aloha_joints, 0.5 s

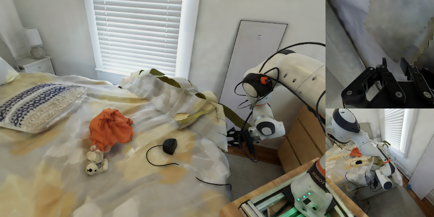R joints 9 76 -33 -112 127 100 -54, 517 -97 -89, 58 57 -59, 61 17 77, 36. Camera -68 646 712, 75 -35 -56, -40 -91 4
[0.164, 1.331, -0.577, -1.950, 2.225, 1.739, -0.950, 0.41]

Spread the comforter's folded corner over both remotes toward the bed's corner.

[0.211, 1.275, -0.551, -2.061, 2.283, 1.753, -1.024, 0.41]
